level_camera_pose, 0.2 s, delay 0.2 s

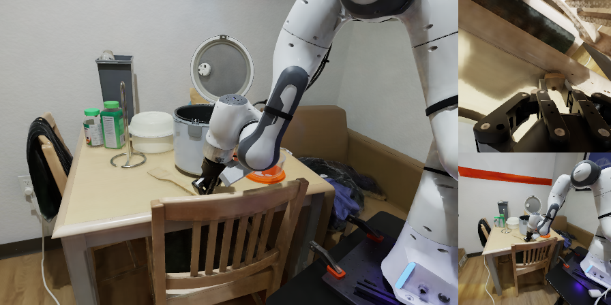R -49 492 762, -20 96 19, -65 1 -76, 25. Camera 506, 2 40 91, 100 -5 0
R488623441480596519435501424025

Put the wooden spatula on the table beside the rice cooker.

R488623441480596519435501424044
